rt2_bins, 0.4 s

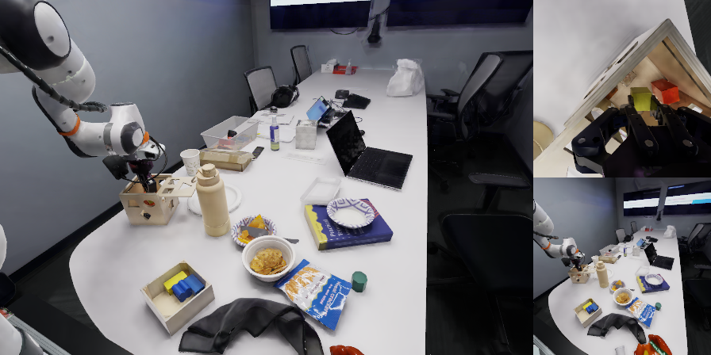R 561 337 96, 1 5 -100, 39 92 5, 29. Camera 27 -415 645, 76 38 -53, 42 -91 -5

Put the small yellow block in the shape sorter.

0 128 128 128 128 128 128 255
